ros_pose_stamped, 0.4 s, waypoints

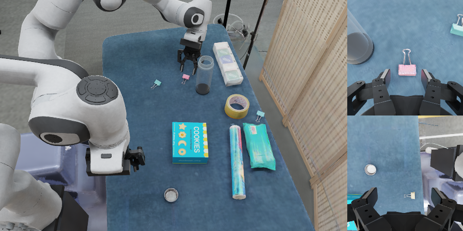R 318 -239 302, -5 0 -100, -100 -1 5, 85. L 567 386 38, -20 -43 -88, -91 42 1, 50. Camera 454 -563 999, 3 58 -82, 100 -4 0
right_pose: {position: {x: 0.3177, y: -0.2393, z: 0.3023}, orientation: {x: 0.711, y: -0.703, z: -0.015, w: 0.017}}
right_gripper: {position: 0.0849}
left_pose: {position: {x: 0.5668, y: 0.3859, z: 0.0379}, orientation: {x: 0.523, y: -0.817, z: 0.129, w: 0.207}}
left_gripper: {position: 0.0501}

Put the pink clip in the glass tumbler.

left_pose: {position: {x: 0.5608, y: 0.3805, z: 0.0241}, orientation: {x: 0.523, y: -0.819, z: 0.126, w: 0.198}}
left_gripper: {position: 0.0500}
